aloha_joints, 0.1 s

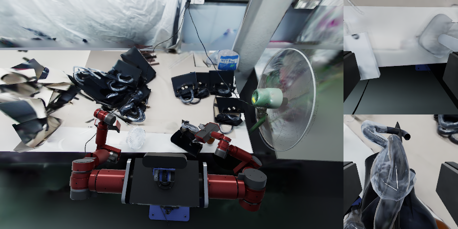R joints 136 -70 32 118 34 -79 -151, 404 -191 246, 50 49 -71, 70 -72 0, 67. L joints -115 -90 107 -116 -11 139 -22, 383 426 203, 2 -2 -100, -2 -100 2, 78. Camera -104 -33 1424, 46 2 -89, 5 -100 0
[-2.014, -1.573, 1.859, -2.029, -0.199, 2.421, -0.389, 1.00, 2.378, -1.220, 0.564, 2.059, 0.588, -1.387, -2.628, 0.86]

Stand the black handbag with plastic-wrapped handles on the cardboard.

[-2.014, -1.573, 1.859, -2.029, -0.199, 2.421, -0.389, 0.99, 2.365, -1.232, 0.544, 2.016, 0.566, -1.347, -2.641, 0.84]
